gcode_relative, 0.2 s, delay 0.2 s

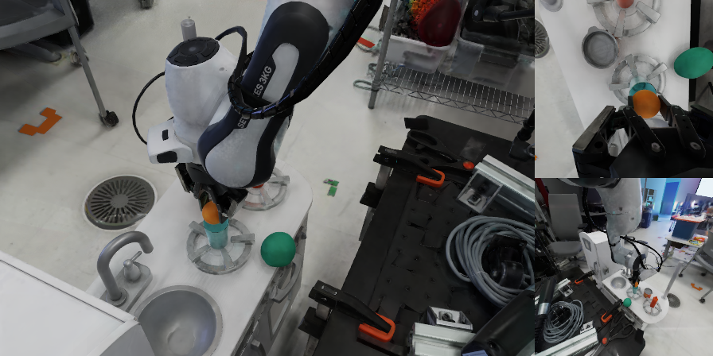R 613 -1 116, 0 0 -100, -99 12 0, 42. Camera 275 418 820, 31 -58 -76, -88 -48 0

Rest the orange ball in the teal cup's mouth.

G91 G1 X0.4 Y-0.7 Z-5.6 A0.0 B0.0 C0.0 S1.6
